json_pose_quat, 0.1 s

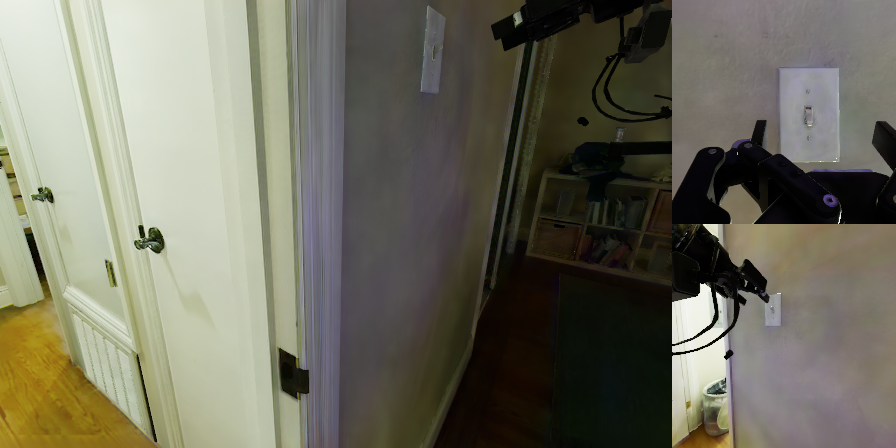R 598 -74 346, 92 15 -36, -16 99 1, 84. Camera 394 517 236, 64 -70 -32, -74 -67 1
{"arm": {"position": [0.598, -0.074, 0.346], "rotation": [0.562, -0.063, 0.823, 0.048], "gripper": 0.084}}

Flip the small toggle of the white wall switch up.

{"arm": {"position": [0.595, -0.073, 0.344], "rotation": [0.563, -0.070, 0.822, 0.048]}}
